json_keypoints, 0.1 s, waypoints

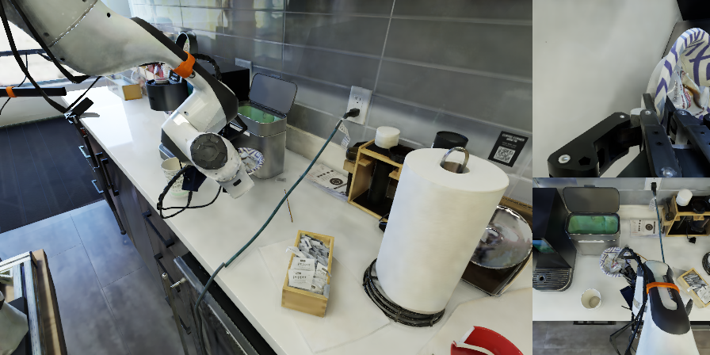R 630 69 89, 50 60 -62, 48 41 78, 11. Camera 260 -571 539, 52 67 -53, 80 -61 1
{"arm": {"points": [570.0, -3.2, 164.1, 622.7, 62.3, 77.0, 637.8, 75.0, 101.4]}}

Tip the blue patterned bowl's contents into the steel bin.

{"arm": {"points": [558.7, 0.1, 170.5, 607.2, 68.0, 82.9, 622.6, 80.4, 106.3]}}
